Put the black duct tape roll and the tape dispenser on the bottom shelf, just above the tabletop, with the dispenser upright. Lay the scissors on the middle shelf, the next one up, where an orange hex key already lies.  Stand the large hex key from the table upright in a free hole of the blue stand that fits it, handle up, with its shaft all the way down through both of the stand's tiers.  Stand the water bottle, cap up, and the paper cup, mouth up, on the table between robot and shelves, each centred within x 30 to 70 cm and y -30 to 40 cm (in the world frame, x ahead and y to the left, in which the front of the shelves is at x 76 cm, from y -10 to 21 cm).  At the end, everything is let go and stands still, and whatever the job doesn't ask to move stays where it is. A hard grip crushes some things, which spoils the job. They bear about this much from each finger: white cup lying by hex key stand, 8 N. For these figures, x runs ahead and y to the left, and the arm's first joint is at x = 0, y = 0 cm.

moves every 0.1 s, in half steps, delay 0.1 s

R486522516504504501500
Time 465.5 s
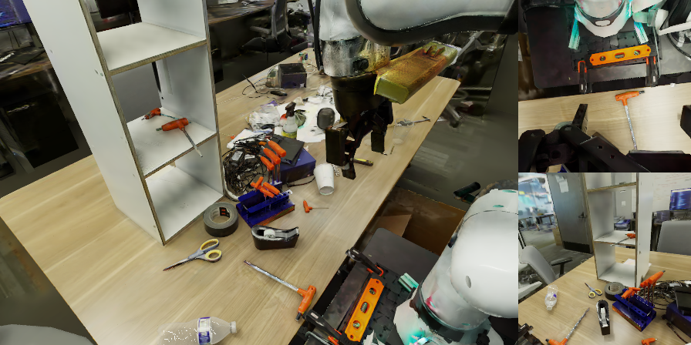C541 R548584346526596487429510431081e627527289

R472544530508510503500
R459564543512514502500
R467558539512514500500
R465560543514514500500
R462562549516516502500
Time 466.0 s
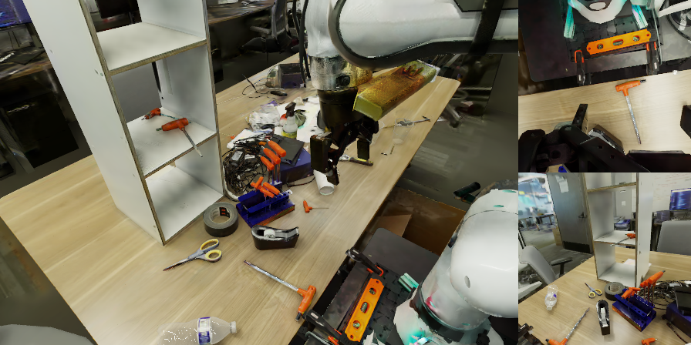C541 R543592351524597489425511435081e625525290

R456566554520518501500
R468554546516514500500
R466554547518514500494
R460556551518516500494
R453562556520518501495
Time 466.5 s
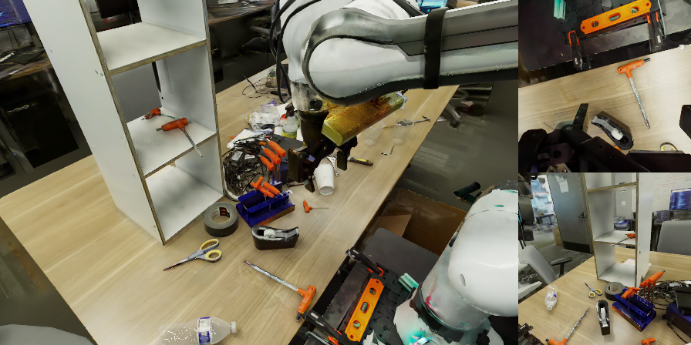C541 R535603357521598494420514442078e619522293

R464552547518514500500
R462554549518516500500
R458556552518516500500
R453562556520518501500
R463552545516514500500
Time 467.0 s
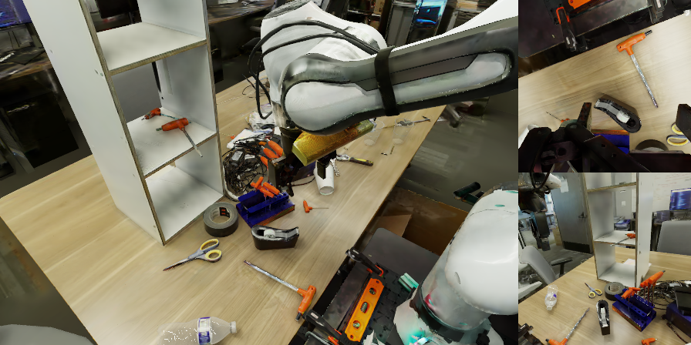C541 R527613365518598501414517452075e611519297

R461554545518516500500
R458558550518516502500
R452564554521518503500
R461554545516514502500
R461556545516514502494
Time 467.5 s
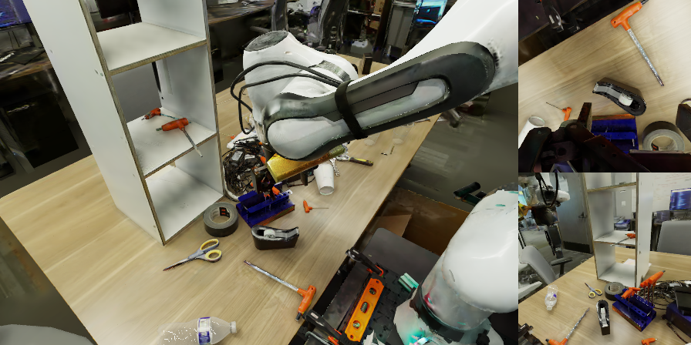C541 R519624372517598509409519462075e601516303

R456558548518516502494
R450564553521518503495
R457552544516514502500
R453554544515514504500
R448556549515514504500
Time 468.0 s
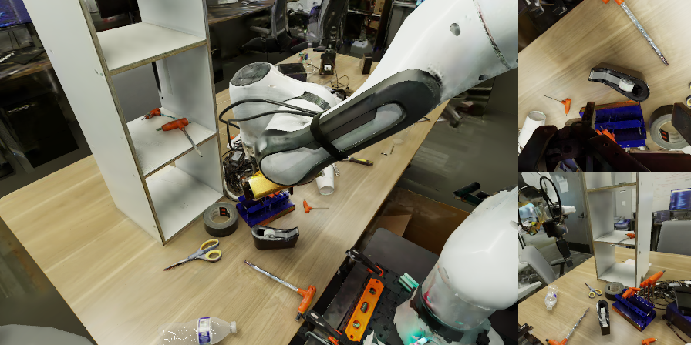C541 R512635379516597516406520472069e592515312

R443562556517516506500
R449552545513512504500
R447556545511512505500
R444560549511512507500
R438566554513514508500
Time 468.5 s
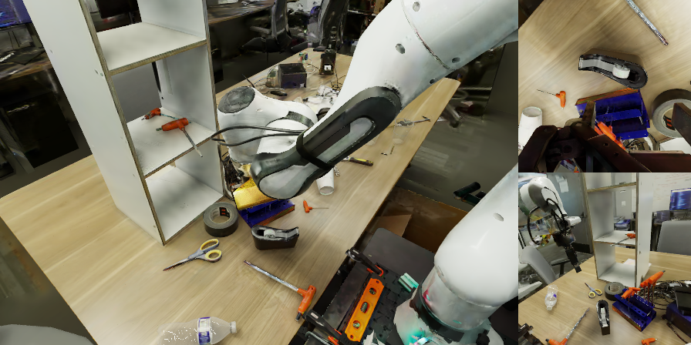C541 R505646386516596523404520482069e582516323

R447556545509512507500
R447560545509512509486
R444562549511512509486
R443568556513514510489
R451556546511510509500
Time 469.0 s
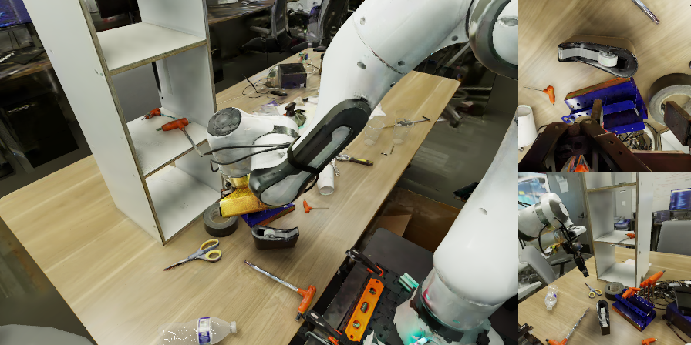C541 R498656393514595529402518490056e574520337

R450562549511512509500
R448564551513512510500
R442570554516514512500
R451558545511512511500
R449562545513512510500
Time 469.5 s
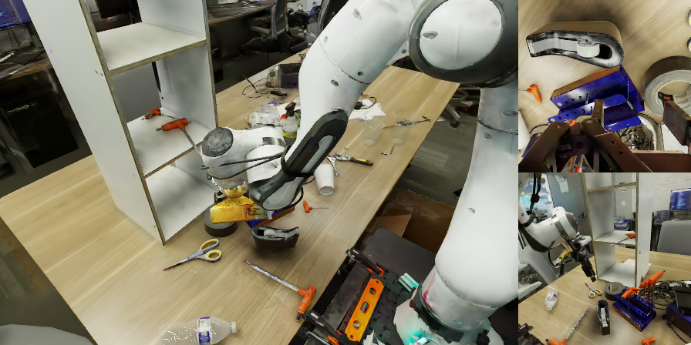C541 R491668401512593535401513499056e565527348

R448564551516512512500
R445568555518514512500
R453560546515512510500
R455556544513510510500
R459548540513510510500
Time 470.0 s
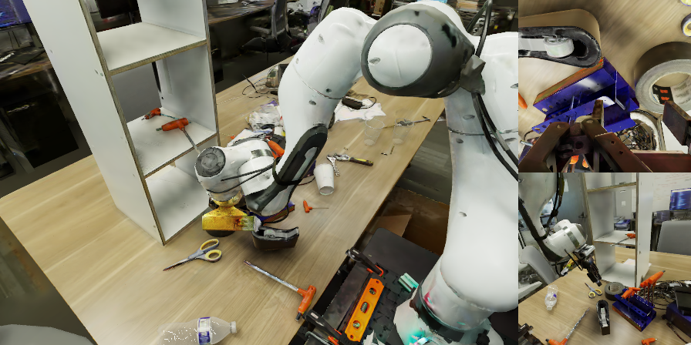C541 R485679408511590542401508508056e556536355

R462540537513508508500
R466534533511506509500
R470528530511504507500
R473522528509504507500
R477518523509504505500
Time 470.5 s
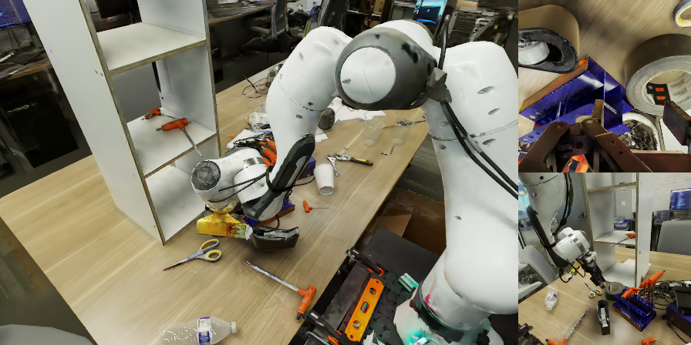C541 R481686412510588546401504514056e550542359

R479514523509502505500
R478514521509502505500
R480514521509502505500
R484512518506502503500
R486506516504500503500
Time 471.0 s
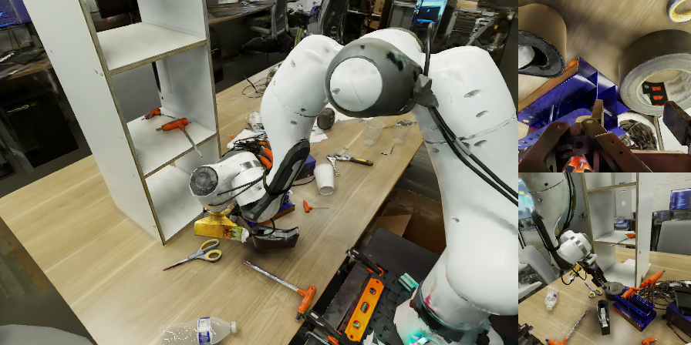C541 R479689414509587548401502517056e548545360

R488502514
R489498511
R491498511
R491498509
R493500507
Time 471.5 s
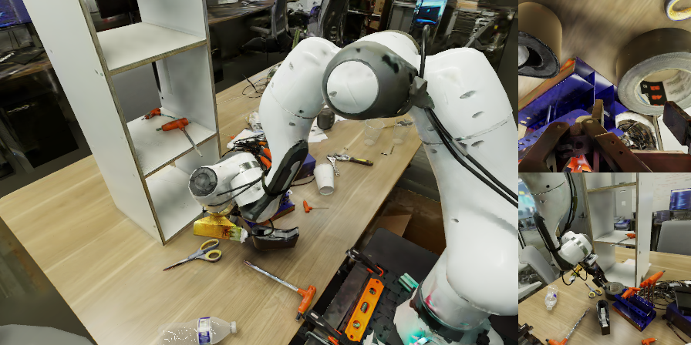C541 R478690415509587549401501517056e547546360

R494502503
R496502501
hold
hold
hold
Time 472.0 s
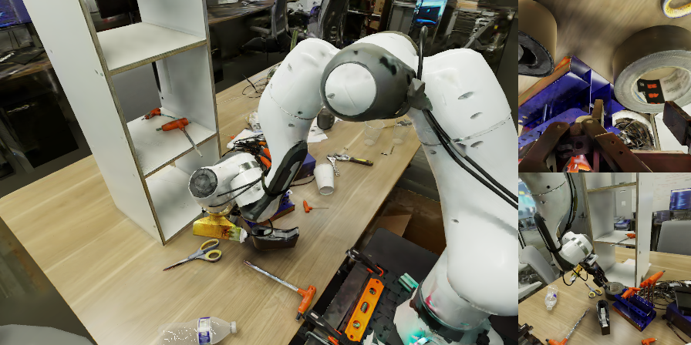C541 R478690416508586550401500516056e546547360

hold
R500524516
R500550532
R500548528
R498562534
R497570537
R497572541
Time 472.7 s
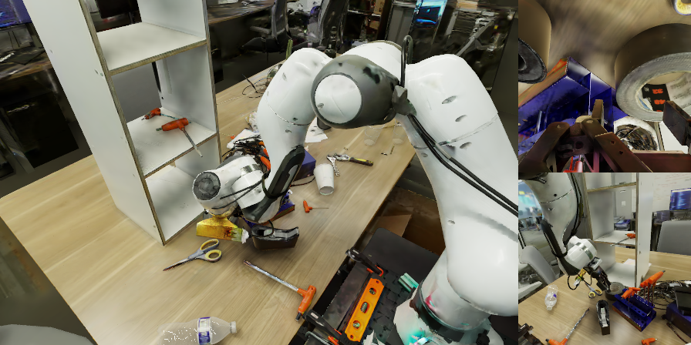C541 R478697421508586550401500516056e544552363

R497574543
R496560535
R495546527
R494530519
R494520513
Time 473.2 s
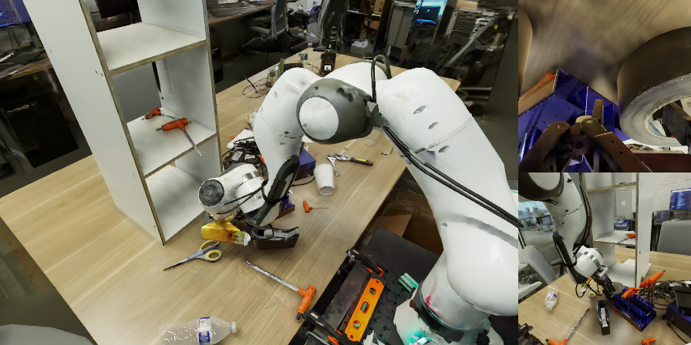C541 R479708427509586550401501516056e541561367

R495510509
R495504507
R497500504
hold
R500500500500502500460
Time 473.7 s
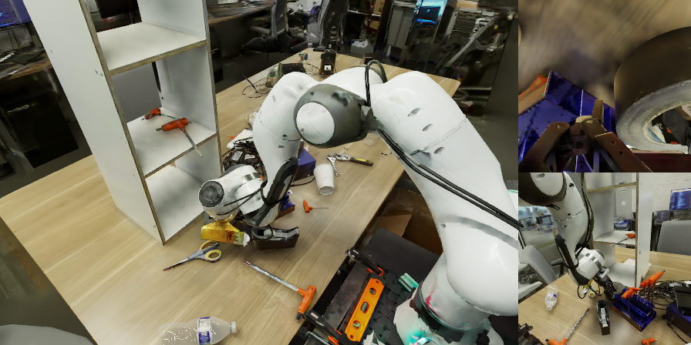C541 R479710428508586550401500516056e540564368

R500500500500502500460
R500502500500502500460
R500500500500500500460
R502500500500500500465
R502500500500500500470
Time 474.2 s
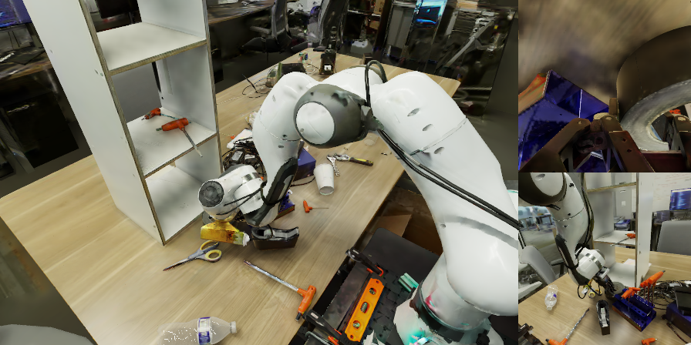C541 R478710428508586550401500517030e540564368

R502500500500500500470
R502500500500500500470
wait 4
R502484500
R502468500
R502454500
R502438498
R502438498
R505446495
R509458493
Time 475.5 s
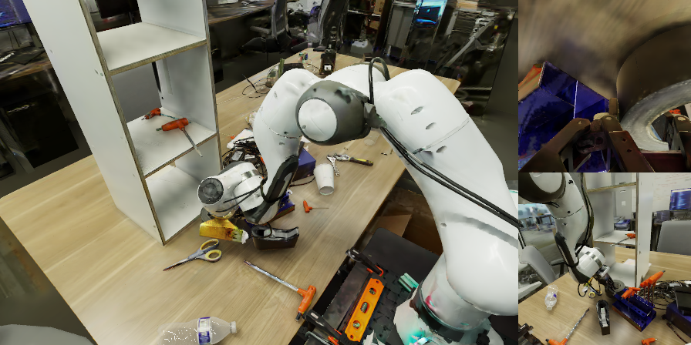C541 R477707429507586551401498517030e541562368

R513466490
R513472490
R511474493
R507478495
R506486497
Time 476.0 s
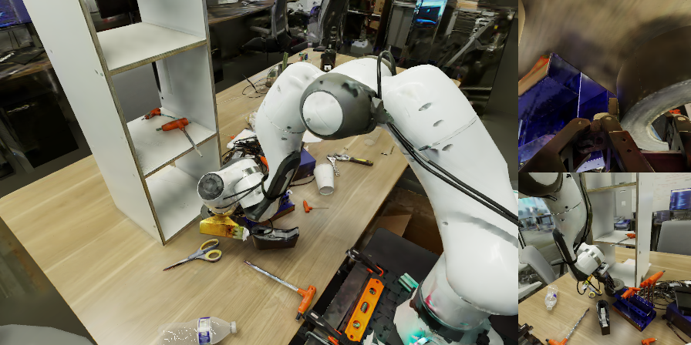C541 R478703428507586550401499516030e543559367

R502496498
hold
R498506502
R496506502
R496506502
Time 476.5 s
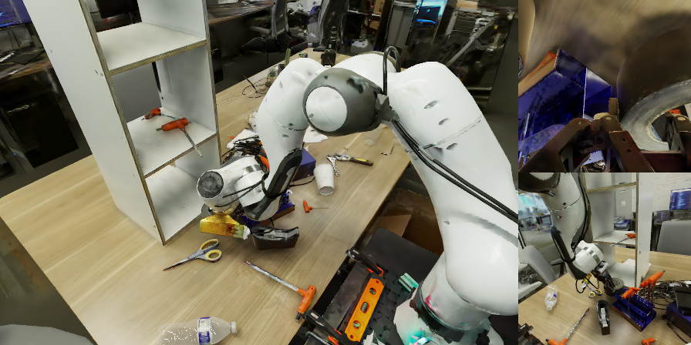C541 R479701428509586550401500516030e543557366

R496506502
R496504502
R496504502
R496504502
R496504502
R496504502
R496504502
R495504505
R495502505
R495502505
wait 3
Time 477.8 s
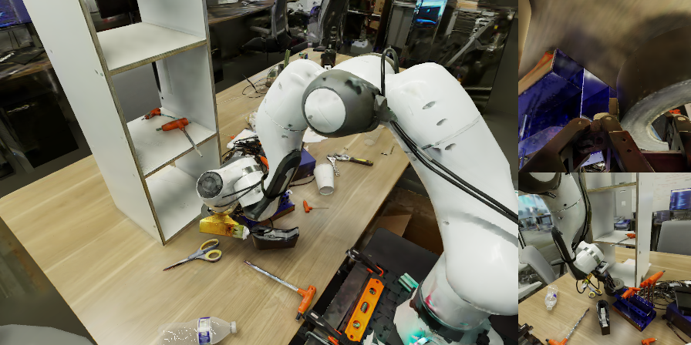C541 R479702428508586550401500517030e543558366

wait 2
R472490502500492500490
R442482503502484502490
R420478504502478502490
R404480502504474501490
R397484501504472501490
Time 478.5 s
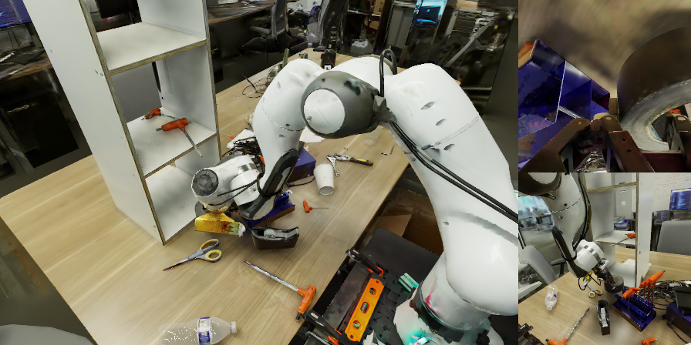C541 R472699429505586551401499510030e542559366

R397490501504470501490
R396498505502470500490
R394504509502470500490
R395510511502472502490
R395520517500472500490
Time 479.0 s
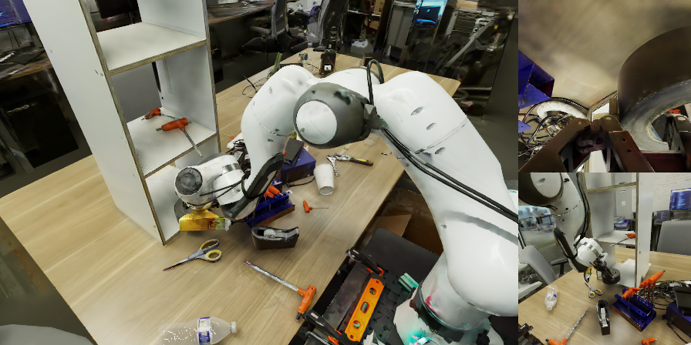C541 R454696430496584554400499493030e539564366

R396528521498472500490
R400532525496472501490
R422528522496478501490
R432528521494482503490
R440524520494484503490
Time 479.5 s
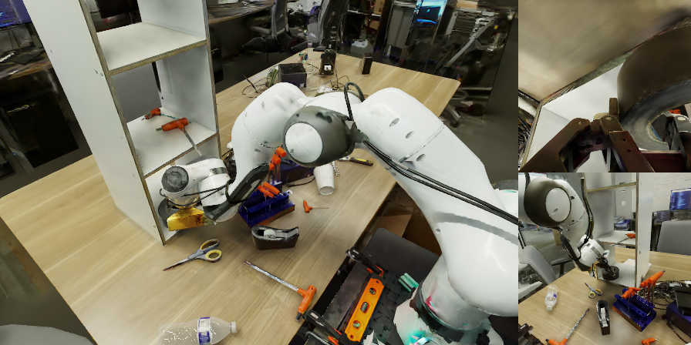C541 R440699433490585552402501479030e535575368

R444522519494484503490
R450518516496486502490
R455518514496488502490
R467514508496490502490
R474516503498494502490
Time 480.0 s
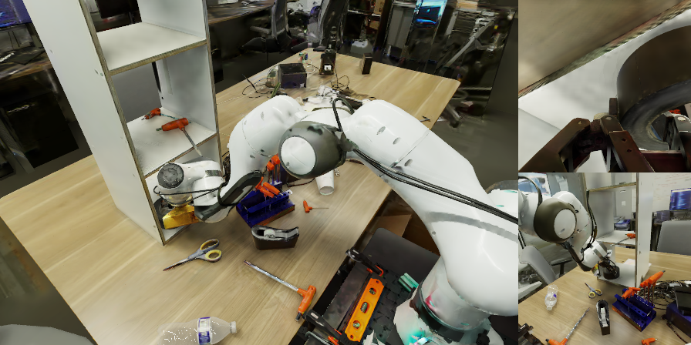C541 R432702436486586549404501471030e534584369

R482518502
R486520500
R488520498
R487518496
R485514496
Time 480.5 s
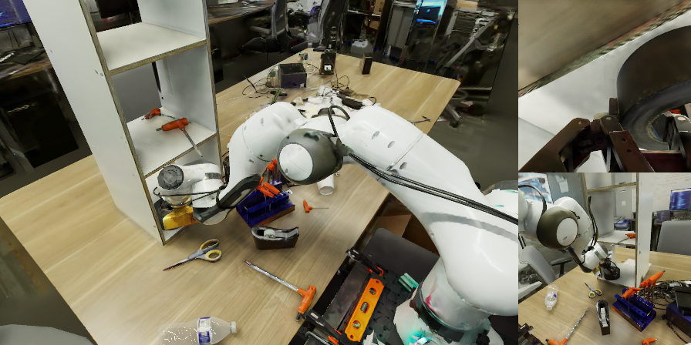C541 R431705437486586549404501471030e534588370

R485510496
R487508494
R489508491498496500519
R489508491498496500519
R491508491498496500519
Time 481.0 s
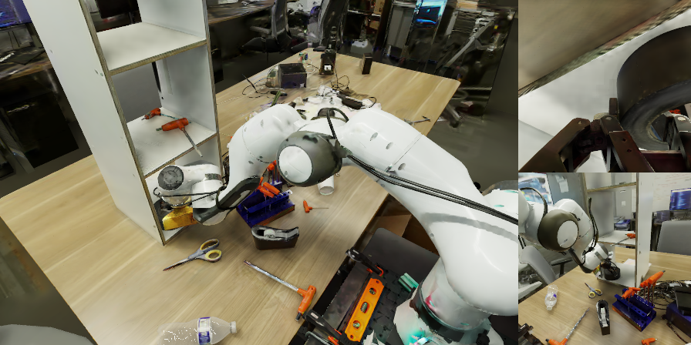C541 R431705438485586549404501471033e534590370

R493510493498496500513
R497512492
R499510494
R499506496
hold
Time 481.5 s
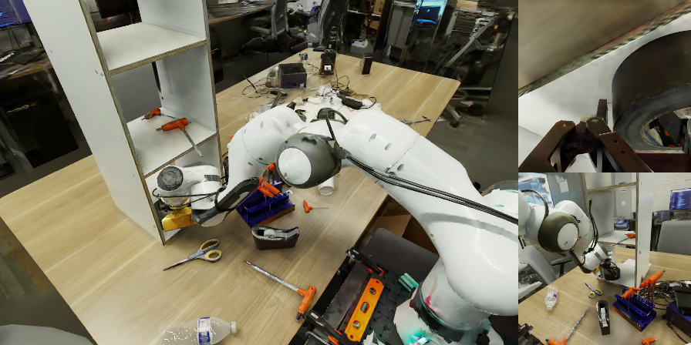C541 R430707437485586548405500469049e533591370

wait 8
R505480491
R508460481
R518436465
R528418452
R557430444501496494500
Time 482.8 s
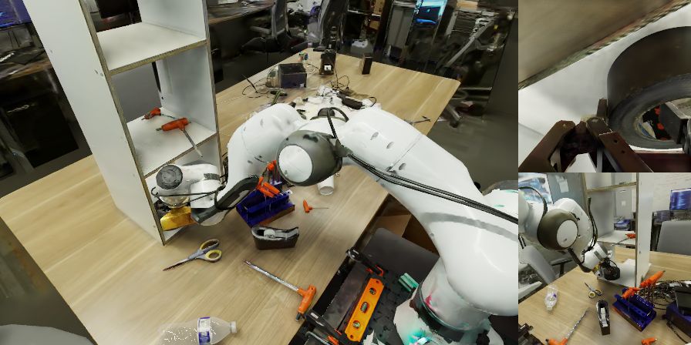C541 R428703435483586548405499468049e534588369

R585448439501492492500
R588470450503492492500
R603482453500490488506
R609486450498486486506
R612484443496482484500
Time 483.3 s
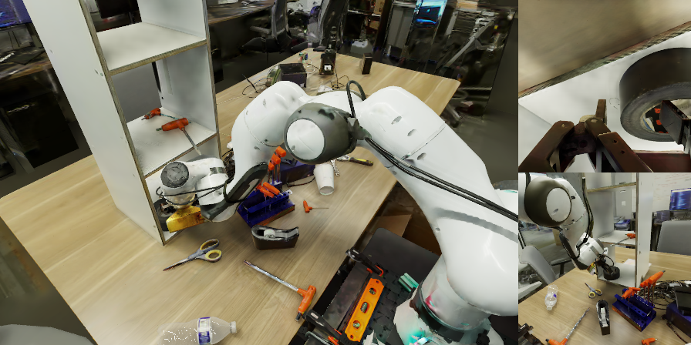C541 R436697427484587546408503462053e536573368

R597482453496484486500
R598480449494480483500
R600478445491476479500
R598480443489474477500
R601478437485472474506
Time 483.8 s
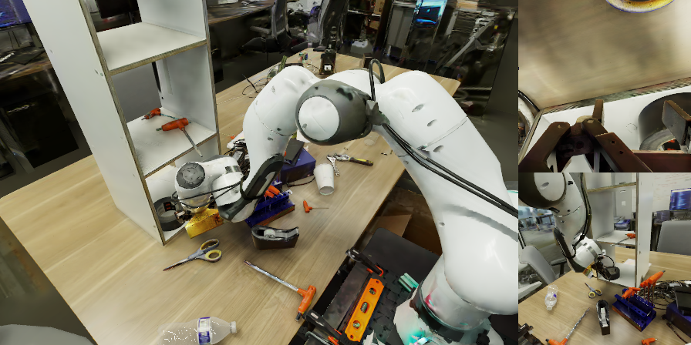C541 R450698419488590541413510451055e541563368

R604478432480470470506
R586478445485476476505
R588476450484474470500
R593476452484472466500
R595474452481468460505
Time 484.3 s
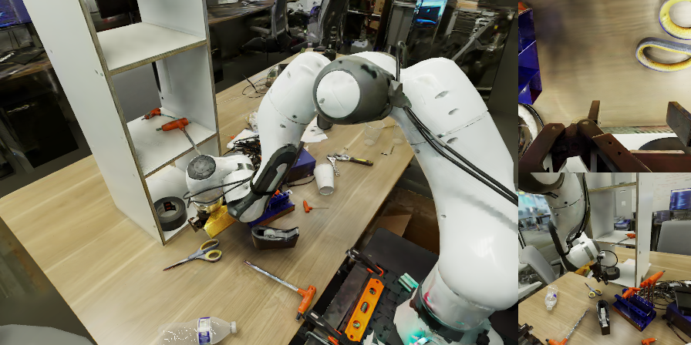C541 R463697411495595529425516436061e548556370

R595472454479468458505
R592472460478466456509
R588472463478466456505
R581474468478466456514
R575474470476466457510
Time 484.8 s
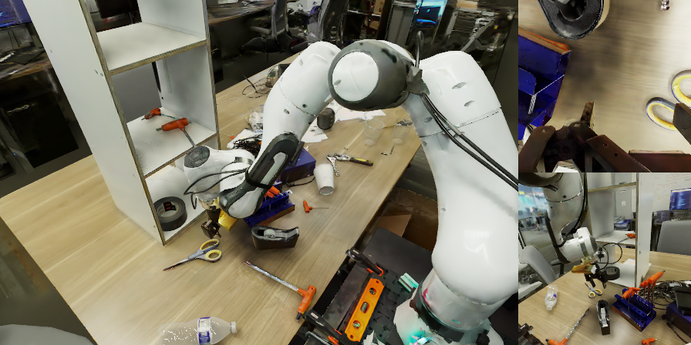C541 R477695404515597517445522419072e552552371

R566474478476468457508
R555474485477468459500
R545478492475470459500
R538484495473470459500
R530488500472472457500
